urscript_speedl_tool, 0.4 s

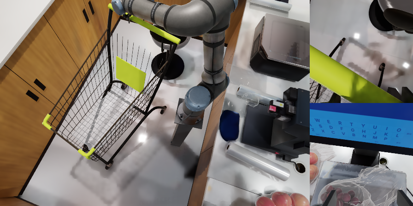R 413 637 -395, 47 88 -11, -22 0 -98, 87. L -113 884 927, 0 100 0, 100 0 -1, 88. Camera 1048, 0 92 40, 100 0 0

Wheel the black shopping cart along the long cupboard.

speedl(in_tool([0.000, 0.000, 0.000, 0.00, 0.00, 0.00]), a=5) # right
rq_move(1) # right
speedl(in_tool([0.000, -0.050, 0.004, -0.01, 0.01, -0.04]), a=5) # left
rq_move(0) # left
